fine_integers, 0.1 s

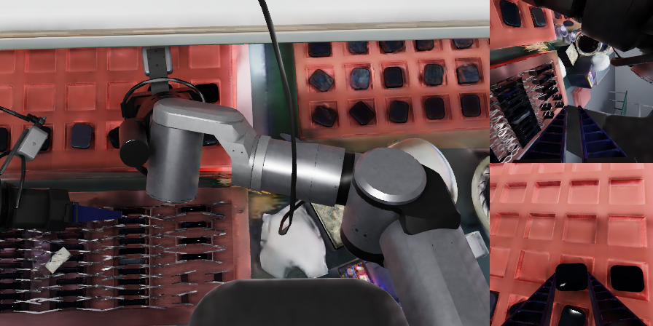R 464 140 58, 57 19 -80, 15 -98 -13, 42. L 253 191 181, 5 -85 -53, -14 -53 84, 17. Camera 142 9 1062, 20 0 -98, -2 -100 0
46394,14033,5836,-28236,-1510,-9075,4249,25341,19085,18126,21284,-1232,1325,1710

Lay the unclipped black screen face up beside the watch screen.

46785,13861,5644,-28392,-1351,-9017,0,25343,19082,18128,21294,-1236,1314,1619
